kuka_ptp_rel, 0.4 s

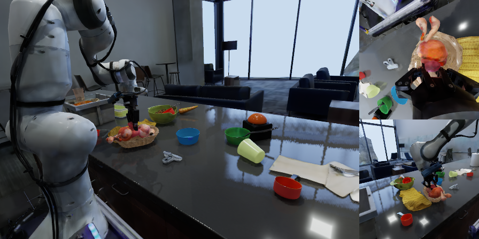R joints 14 11 21 -122 -11 110 57, 395 236 82, -25 -31 -92, 23 90 -37, 30. Camera -110 -521 436, 70 62 -34, 64 -76 -7

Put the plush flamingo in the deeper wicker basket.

PTP_REL {A1 0.05, A2 0.00, A3 -0.06, A4 -0.01, A5 0.02, A6 -0.02, A7 -0.01}
GRIP(0.0)
